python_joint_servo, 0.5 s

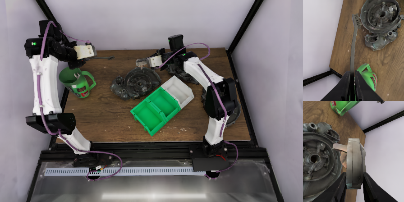R joints 20 108 91 -20 -41 -85, 447 -23 246, 35 82 -46, 64 16 76, 22. L joints 2 101 125 -81 20 79, 394 265 351, 52 -30 -80, -85 -21 -48, 6. Camera -141 -13 916, 46 -1 -89, -6 -100 -2
right.servo_j([0.349, 1.893, 1.585, -0.344, -0.708, -1.477])
right.gripper.move(0.022)
left.servo_j([0.040, 1.756, 2.174, -1.421, 0.341, 1.386])
left.gripper.move(0.006)

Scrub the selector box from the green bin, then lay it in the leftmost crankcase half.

right.servo_j([0.403, 2.440, 2.273, -1.093, -0.735, -1.180])
right.gripper.move(0.000)
left.servo_j([0.182, 1.795, 2.271, -1.545, -0.222, 1.528])
left.gripper.move(0.000)
